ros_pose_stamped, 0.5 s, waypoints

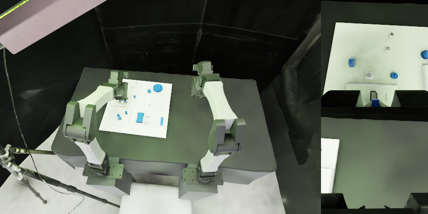R 378 -212 151, 50 0 -86, 0 -100 0, 32. L 397 200 61, 57 -5 -82, -3 -100 3, 10. Camera -170 -43 932, 52 3 -86, 6 -100 1
right_pose: {position: {x: 0.3782, y: -0.2122, z: 0.1512}, orientation: {x: -0.965, y: -0.002, z: -0.260, w: 0.002}}
right_gripper: {position: 0.0322}
left_pose: {position: {x: 0.3972, y: 0.2001, z: 0.0611}, orientation: {x: 0.954, y: -0.009, z: 0.298, w: 0.021}}
left_gripper: {position: 0.0099}

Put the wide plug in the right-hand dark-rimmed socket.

right_pose: {position: {x: 0.3781, y: -0.2122, z: 0.1511}, orientation: {x: -0.966, y: -0.002, z: -0.260, w: 0.002}}
right_gripper: {position: 0.0319}
left_pose: {position: {x: 0.4044, y: 0.2008, z: 0.0526}, orientation: {x: 0.945, y: -0.023, z: 0.323, w: 0.038}}
left_gripper: {position: 0.0000}
